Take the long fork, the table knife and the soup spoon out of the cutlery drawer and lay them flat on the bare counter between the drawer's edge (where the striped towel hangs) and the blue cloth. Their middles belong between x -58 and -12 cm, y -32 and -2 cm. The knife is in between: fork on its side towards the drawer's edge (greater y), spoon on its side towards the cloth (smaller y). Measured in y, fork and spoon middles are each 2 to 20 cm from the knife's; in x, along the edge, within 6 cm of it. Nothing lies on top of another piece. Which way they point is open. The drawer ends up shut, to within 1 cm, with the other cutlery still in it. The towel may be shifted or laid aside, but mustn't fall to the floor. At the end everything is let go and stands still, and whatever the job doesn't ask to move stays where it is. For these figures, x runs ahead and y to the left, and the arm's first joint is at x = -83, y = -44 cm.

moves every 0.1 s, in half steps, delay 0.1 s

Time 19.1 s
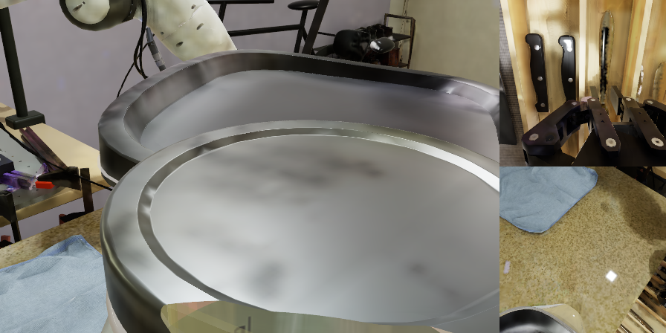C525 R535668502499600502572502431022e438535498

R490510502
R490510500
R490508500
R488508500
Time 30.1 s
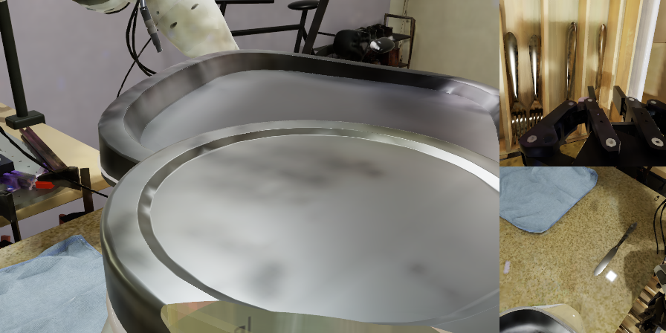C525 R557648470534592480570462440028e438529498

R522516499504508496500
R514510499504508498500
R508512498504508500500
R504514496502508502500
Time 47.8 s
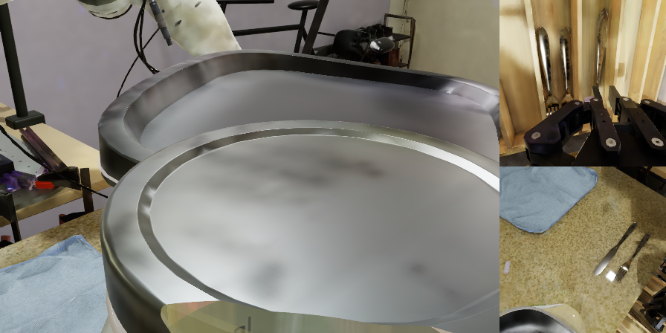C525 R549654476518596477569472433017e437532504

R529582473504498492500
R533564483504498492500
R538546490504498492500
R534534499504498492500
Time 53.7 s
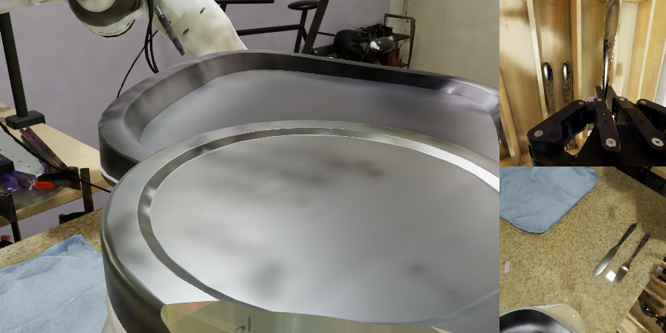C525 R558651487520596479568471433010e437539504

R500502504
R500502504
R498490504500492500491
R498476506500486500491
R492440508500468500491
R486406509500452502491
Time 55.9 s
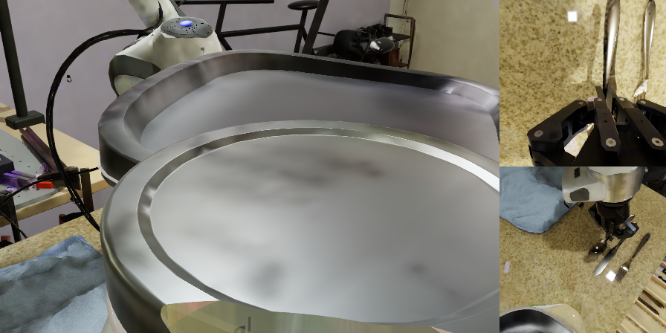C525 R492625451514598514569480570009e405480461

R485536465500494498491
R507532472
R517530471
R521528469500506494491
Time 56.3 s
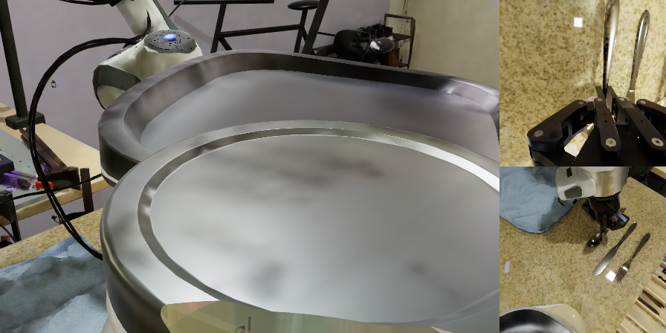C525 R486629449511598516564481575009e404480458

R521526467500506494491
R521526465500506494491
R521522465500506496491
R523520465500506496491
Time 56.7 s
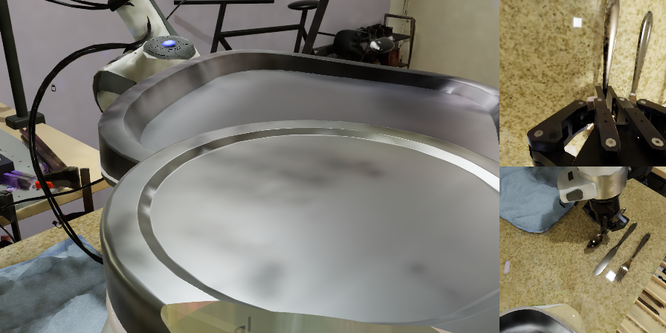C525 R486631450511598516563481575009e404481458

R522518463500506496491
R524516461500506494491
R524516461498506494491
R524514461498506494491
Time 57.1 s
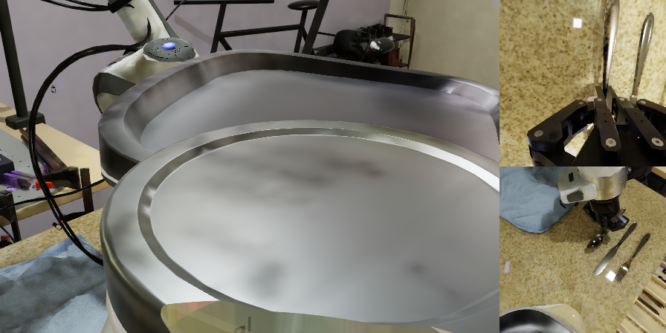C525 R486631450511598516563480575009e405482457

R521514465500506496491
R515512473
R509508484
R504504494
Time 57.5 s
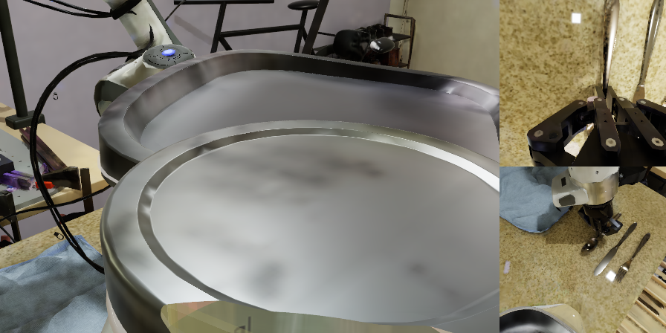C525 R488633446513598516565479573009e406484455

hold
R498496504
R498494506
R498494506
R498494506
R498494504
R498494504
R498494504
R498494504
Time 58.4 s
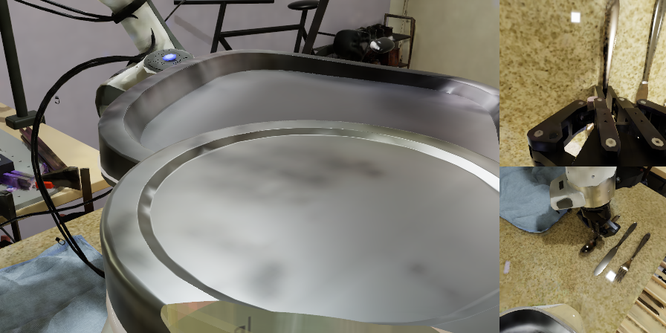C525 R489634445514598516565479573009e406485454

R496494502500500500519
R496496500500500500519
R494478500500502502519
R494460502500502502509
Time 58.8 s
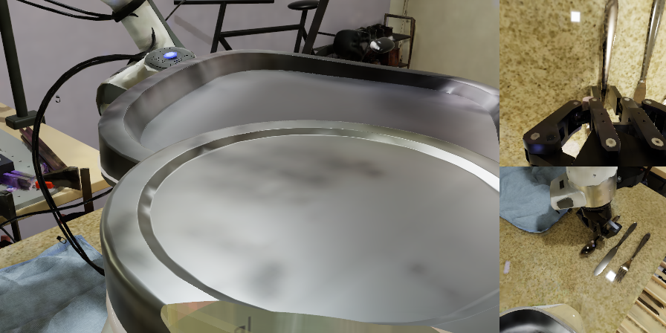C525 R490633445514598515564479574024e406484455

R499436520502506502472
R504418538506510502472
R522440585512524500475
R537468625516534497486
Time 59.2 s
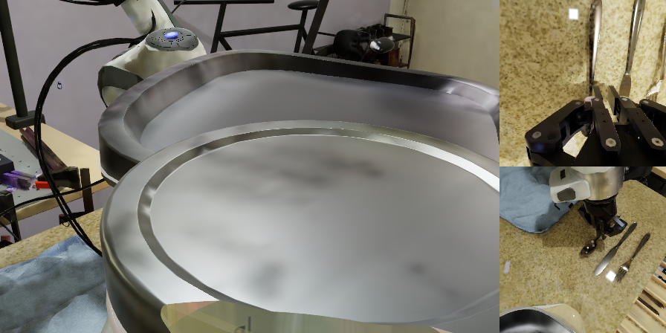C525 R492625447516597515565478572010e404480458

R553502666520546495500
R570526689522552493500
R580538701524556491500
R586544701526558491500
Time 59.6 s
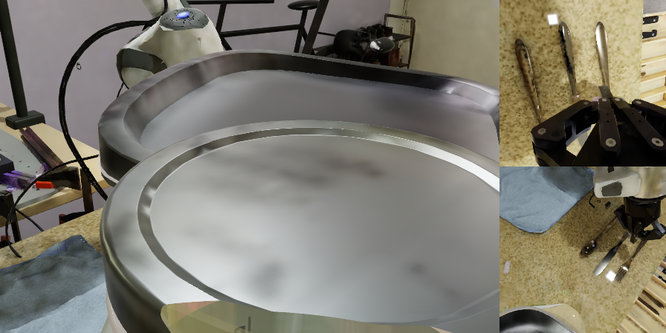C525 R501622471523595520577470556000e407479466

R590548694526560491500
R598550690528562491500
R606550690528562489500
R610552688526562489500
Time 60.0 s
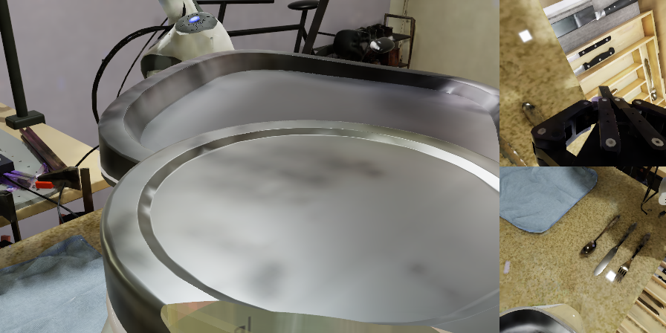C525 R512625503535591523587460529000e417485478

R612556686526562489500
R614558685526562489500
R616558687526562489500
R618560685524562489500
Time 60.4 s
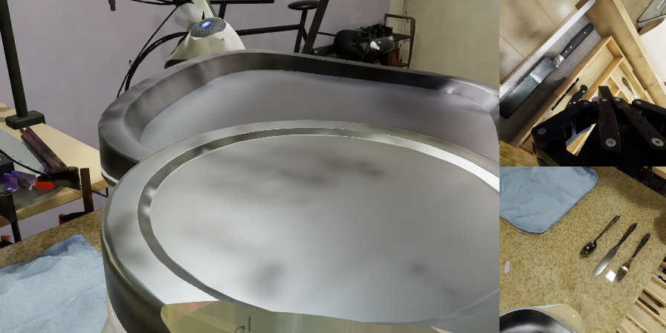C525 R523628530545586523588453502000e426494494

R619564677524556489500
R619566671521548487500
R613574659520536489500
R610580646518526489500
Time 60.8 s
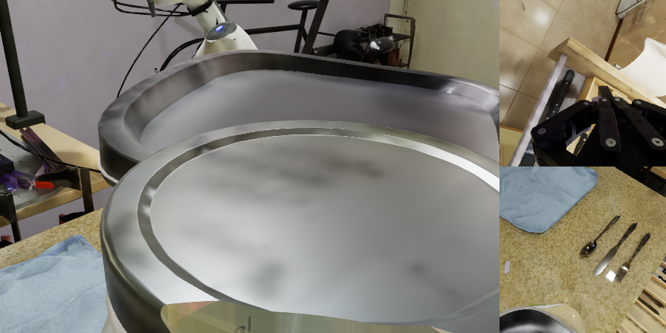C525 R537632561555581518582451470000e426511526

R595574614514516491500
R578570587512510492500
R554560550508506496500
R537548524506504498500
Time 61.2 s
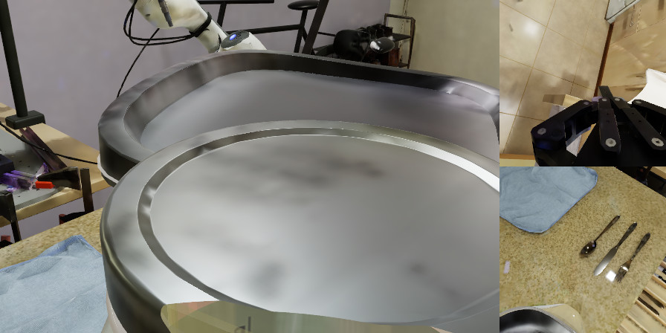C525 R548638578560578517577449460000e421529543

R524538511
R516530507
R508528508
R504530506
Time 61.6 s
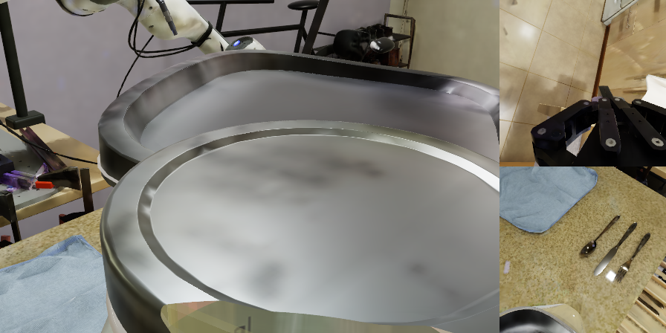C525 R551640580562577517575448459000e421537543

R504526504
R504518502
R504508502
R504500502
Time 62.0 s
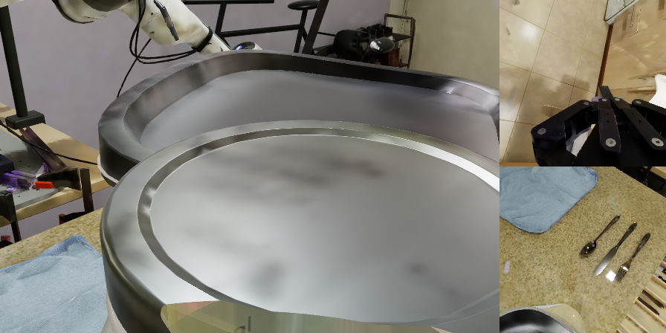C525 R551644580561577518576450458000e421540543

R504494500
R502494498
R500496498
R496498498
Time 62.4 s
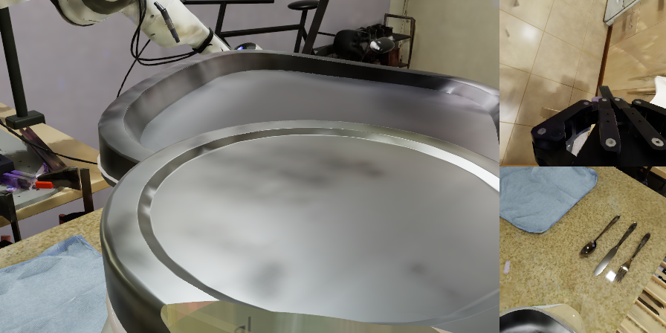C525 R552643581561577518575450458000e421541543

R496498498
R496498498
R496498498
R496498498
R496498498
R494516498498500504500
R492534496496502506500
R486552489490506510500
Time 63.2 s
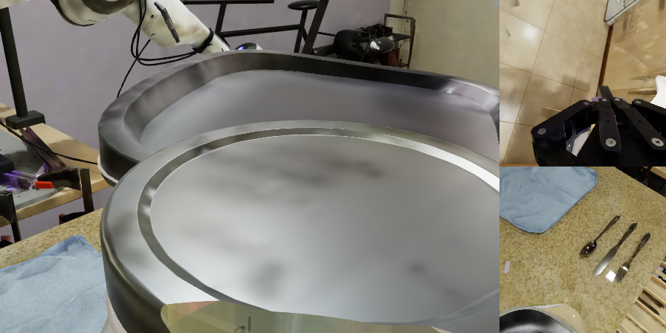C525 R552644581560578518576451458000e421541543

R481562483486510511500
R473550479482512511500
R467534477480510511500
R450522460475512519500
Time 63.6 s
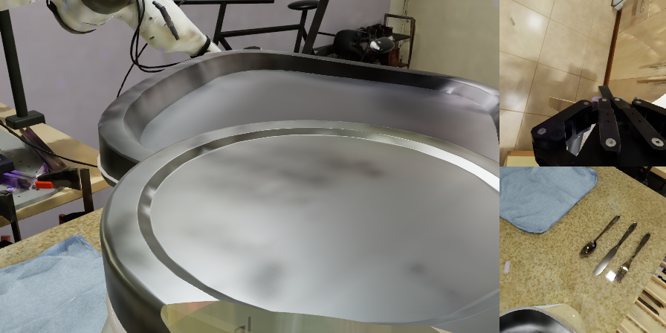C525 R549650578555582512577455456000e419543545

R437516439471516525500
R423512419465520531500
R408508408462522538500
R394506394454524544500
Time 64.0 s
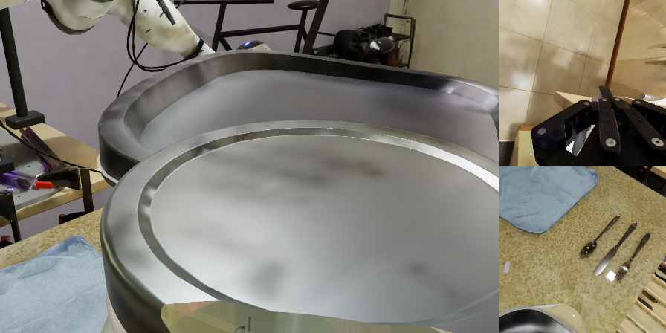C525 R544652573547588502579458456000e415542549

R385504385448526550500
R379508381446528548500
R381512381446528544500
R385522385448526538500
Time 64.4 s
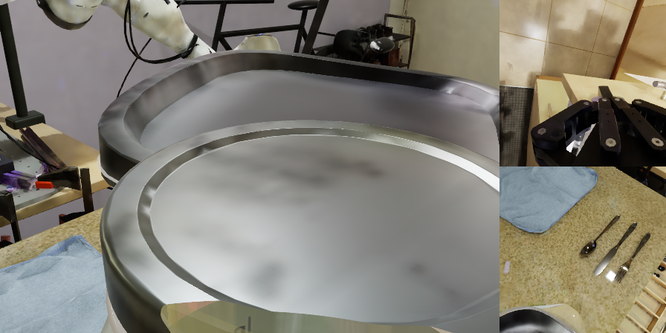C525 R527654557519595474584470454000e411538553

R391534384449524532500
R397542386449520528500
R403548386449518524500
R418544397453514520500
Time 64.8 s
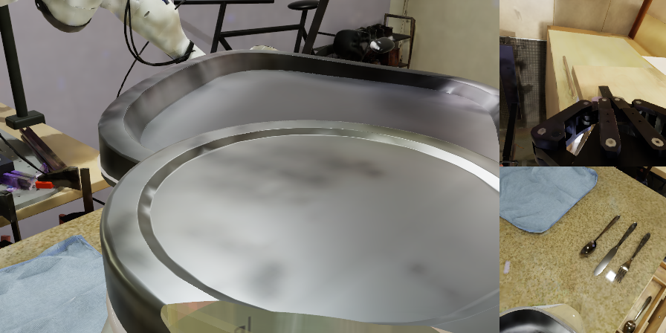C525 R508659541494588453583478448000e411540554

R430538409457512516500
R445530422463508514500
R455524434466506509500
R459520438468506509500
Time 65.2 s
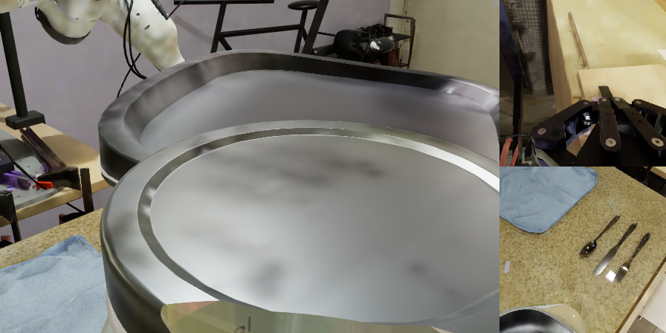C525 R494665527478576439581479445000e410546554

R461520440470504507500e507534486
R466516445474504507500e506524490
R468516447480502505500
R472514451486502503500
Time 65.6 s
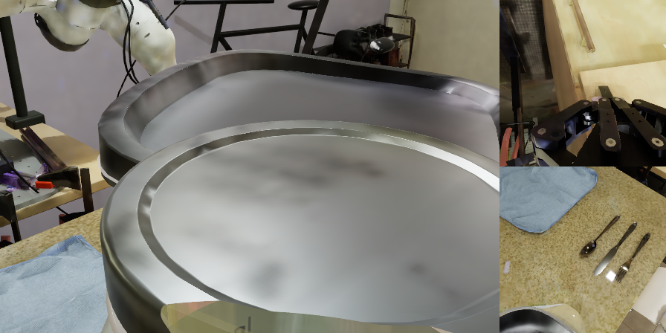C525 R487667520473567431580477445000e410550553

R476508455490500500500
R480502461494498498500
R487498469496496496500
R495498482498494494500
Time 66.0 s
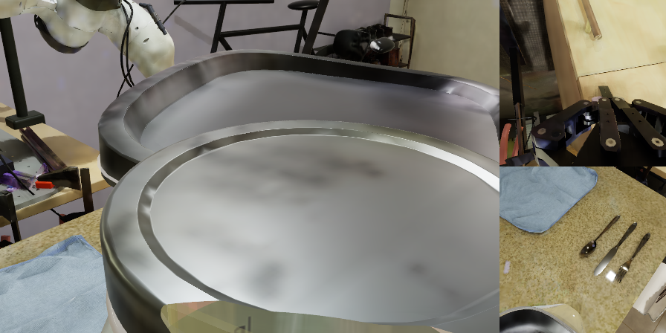C525 R481669513468564430579477443000e409551554

R500496494498494496500
R510488508502492496500
R521482519504492496500
R544464548510488492500
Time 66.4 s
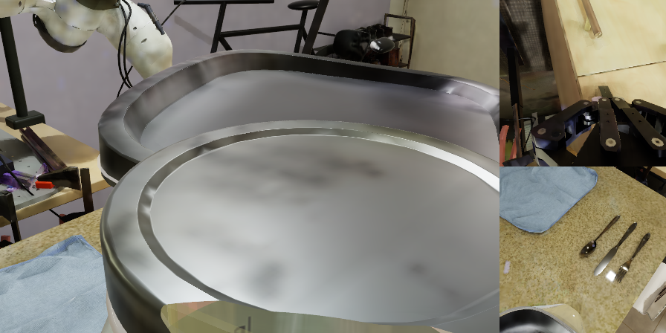C525 R481669513470564429579476444000e409550554

R567450573516482491500
R581418581526472491540
R587390578534466491540
R579372563540462490540
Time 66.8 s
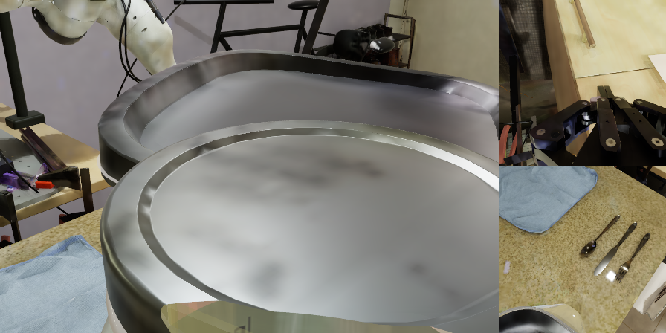C525 R489663522476571433582478448008e408544556

R564364549542460492540
R537388532534468497540
R517416521526474499540
R502452512516482499540e488422493
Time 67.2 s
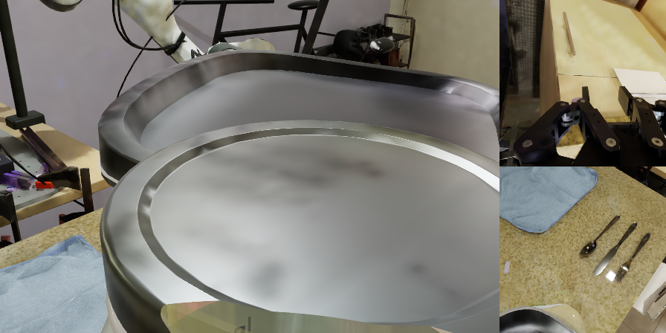C525 R500646530489582445589484458047e406528557

R500480504508488498536e492452496
R498494502504490496526
R502500502502490496517
R506498502500490496507
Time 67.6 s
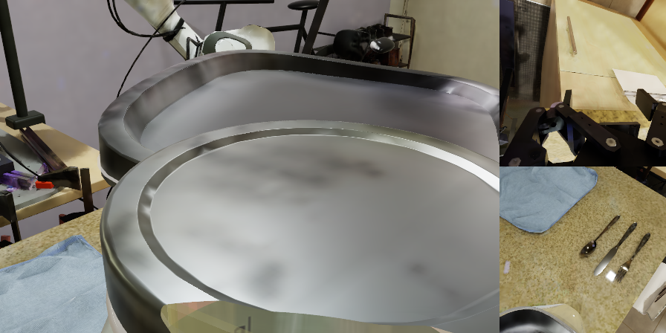C525 R499642530490585449590486459085e405521557

R506494504500490496500
R506492506500494498500
R502492504
R502494502
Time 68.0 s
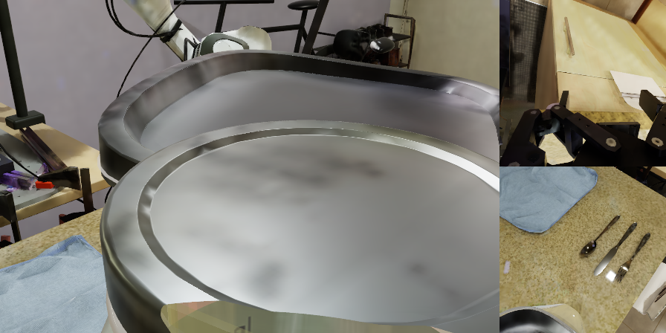C525 R500642531493585448592485463088e405520557

hold
hold
hold
R502504498
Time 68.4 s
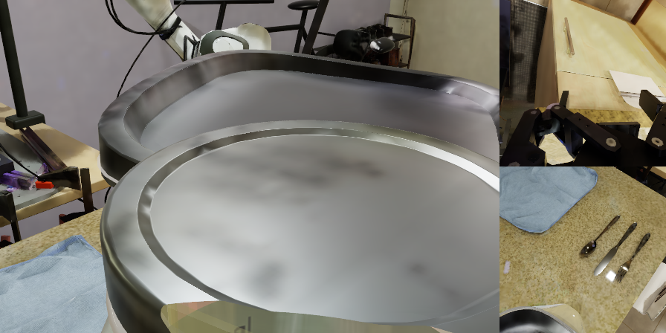C525 R500641531493585448592485463088e405519556

hold
R504502500
R504502500
R504502500
R504502500
R504502500
R504502500
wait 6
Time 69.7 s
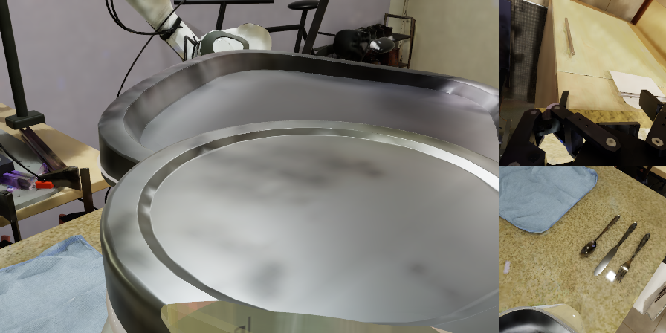C525 R500641531493585448592485463088e405519556

done
